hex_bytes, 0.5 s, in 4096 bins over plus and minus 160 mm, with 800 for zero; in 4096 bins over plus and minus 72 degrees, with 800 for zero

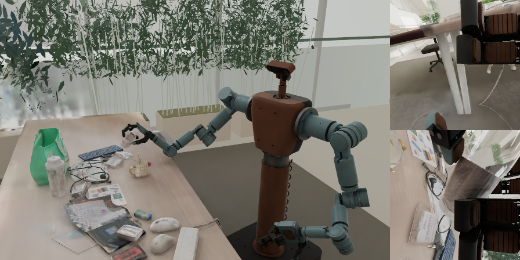R -380 731 1837, -62 62 -47, 78 54 -32, 50, tips -69 -70 109, -85 -134 118, -60 -143 115, -14 -82 62, 5 -92 53. L 367 1031 1227, -47 47 -75, -82 9 57, 147, tips -81 47 121, -118 210 87, -92 222 82, -12 82 61, 8 92 53. Base. Camera 927, 0 34 94, 100 0 0

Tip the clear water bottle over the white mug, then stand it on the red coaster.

8E07C181A8188427F9CD2800800800800800800800800800800800800800800800800800800800800800008800800800800800800800800800800800800800800800800800800
